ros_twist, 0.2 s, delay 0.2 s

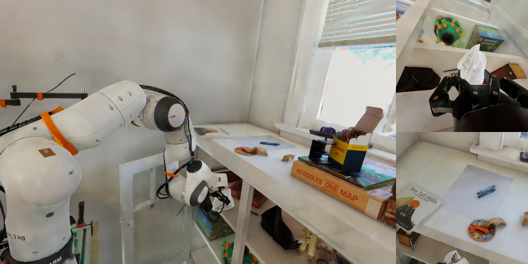R 677 309 81, 61 26 -75, -28 96 10, 70. Camera 141 -491 691, 40 88 -26, 91 -40 7

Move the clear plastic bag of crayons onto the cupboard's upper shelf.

twist: {linear: {x: 0.029, y: 0.011, z: -0.007}, angular: {x: 0.02, y: -0.05, z: -0.01}}
gripper: {position: 0.030}
